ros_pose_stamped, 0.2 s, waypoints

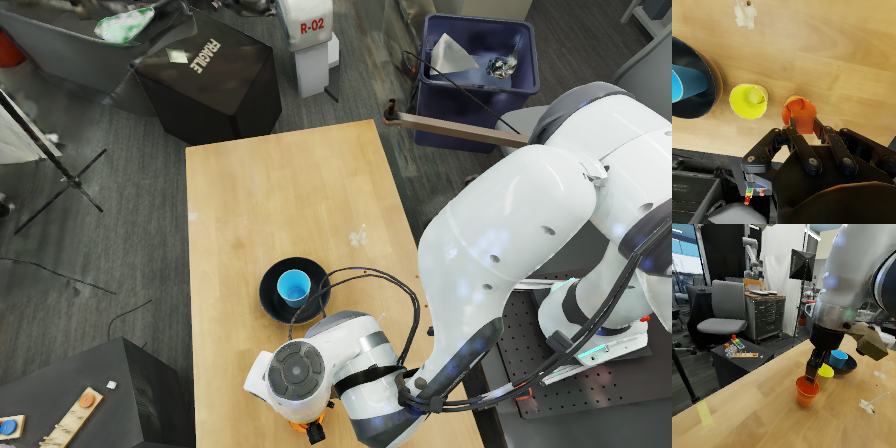R 590 114 134, 2 0 -100, -27 96 0, 36. Camera 546 222 1006, -6 -50 -86, -99 11 0
pose: {position: {x: 0.5900, y: 0.1136, z: 0.1343}, orientation: {x: -0.136, y: 0.991, z: -0.001, w: 0.012}}
gripper: {position: 0.0364}

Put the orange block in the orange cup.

pose: {position: {x: 0.5924, y: 0.1150, z: 0.1294}, orientation: {x: -0.134, y: 0.991, z: -0.004, w: 0.002}}
gripper: {position: 0.0004}
